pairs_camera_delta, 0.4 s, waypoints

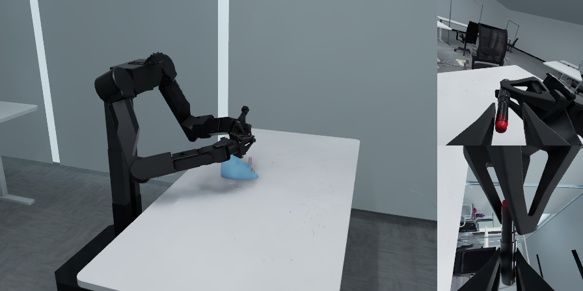R 142 -29 1819, 84 -34 43, -17 -91 -39, 16. L 121 -49 1859, 33 30 -90, -90 -20 -39, 31. Camera 814, 0 -94 -34

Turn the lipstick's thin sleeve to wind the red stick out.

R: position x=+0 y=+0 z=+0 grip=-16 | L: position x=+5 y=+5 z=+6 rotation rx=+18.1 ry=+16.7 rz=-46.2 grip=+1
